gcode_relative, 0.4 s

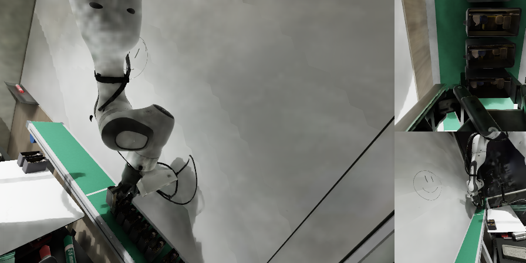R 453 -176 74, 0 0 -100, -100 6 0, 50. Camera 92 -425 511, 91 34 -23, 41 -79 45

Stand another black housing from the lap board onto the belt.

G91 G1 X0.1 Y0.5 Z-4.1 A0.0 B0.1 C0.0 S16.9
